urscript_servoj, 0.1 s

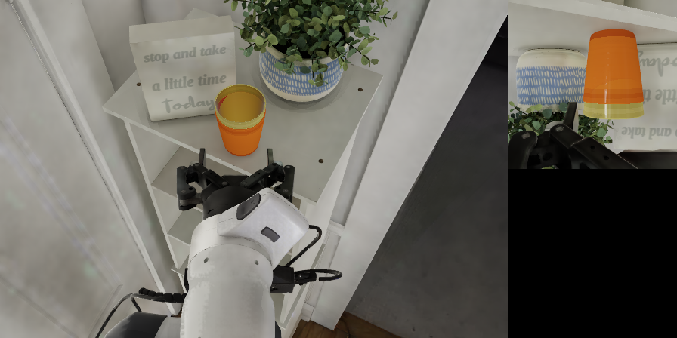R joints 9 -33 1 -102 5 141 -3, 508 100 596, 92 20 -32, -22 98 0, 88. Camera 141 -3 1131, 54 11 -83, 22 -98 1
servoj([0.1517, -0.5675, 0.0246, -1.7734, 0.0794, 2.4567, -0.0557])
rq_move(0)

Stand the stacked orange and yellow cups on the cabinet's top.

servoj([0.1518, -0.5884, 0.0172, -1.7453, 0.0826, 2.3893, -0.0550])
